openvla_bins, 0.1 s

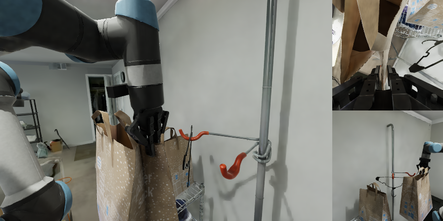R -33 91 345, 8 95 29, 57 -28 77, 13. Camera 525, -3 -99 -15

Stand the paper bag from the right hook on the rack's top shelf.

113 126 146 128 134 129 0
